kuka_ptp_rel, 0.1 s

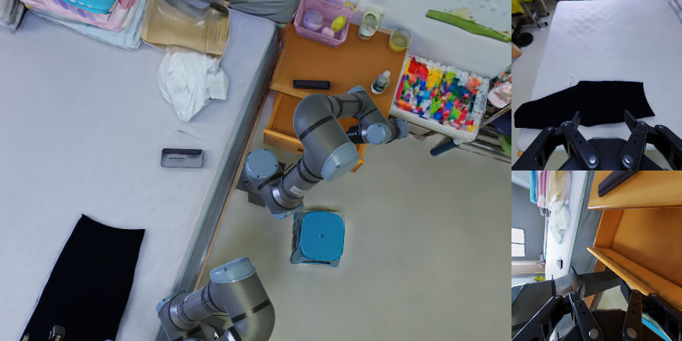R joints -220 -108 -119 -90 117 -77, -197 -559 46, 76 22 -61, -54 -32 -78, 72. L joints -44 -54 -110 -85 70 42, 382 410 416, 48 0 -88, -1 -100 0, 88. Camera -100 10 1718, 7 -21 -98, -94 -33 0

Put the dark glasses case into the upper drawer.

R: PTP_REL {A1 3.63, A2 1.67, A3 -0.45, A4 2.71, A5 -2.02, A6 -1.56}
R: GRIP(71.5)
